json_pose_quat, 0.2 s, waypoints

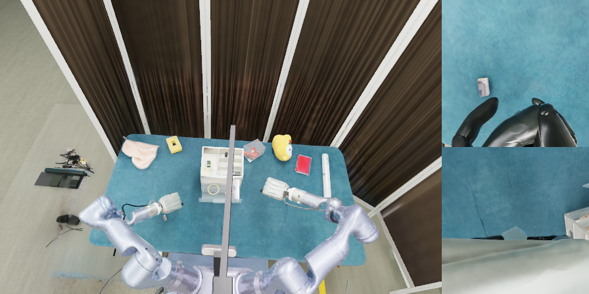R 409 -209 225, 13 -3 -99, 26 97 1, 22, tips -5 98 109, -20 120 136, -23 80 86, -37 79 75, -49 78 59. L 357 269 78, -1 3 -100, 47 -88 -3, 36, tips 25 91 113, 45 123 134, 40 80 83, 47 80 63, 64 78 56. Camera -137 0 1352, 57 4 -82, 9 -100 2
{"right": {"position": [0.409, -0.209, 0.225], "rotation": [0.064, 0.130, 0.989, -0.005], "gripper": 0.022, "thumb": [-0.005, 0.098, 0.109], "index": [-0.020, 0.120, 0.136], "middle": [-0.023, 0.080, 0.086], "ring": [-0.037, 0.079, 0.075], "little": [-0.049, 0.078, 0.059]}, "left": {"position": [0.357, 0.269, 0.078], "rotation": [0.017, -0.970, -0.241, 0.002], "gripper": 0.036, "thumb": [0.025, 0.091, 0.113], "index": [0.045, 0.123, 0.134], "middle": [0.040, 0.080, 0.083], "ring": [0.047, 0.080, 0.063], "little": [0.064, 0.078, 0.056]}}

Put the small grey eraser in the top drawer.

{"right": {"position": [0.409, -0.210, 0.224], "rotation": [0.065, 0.129, 0.990, -0.005], "gripper": 0.006, "index": [-0.020, 0.120, 0.135]}, "left": {"position": [0.353, 0.275, 0.064], "rotation": [0.016, -0.971, -0.238, 0.003], "gripper": 0.034}}
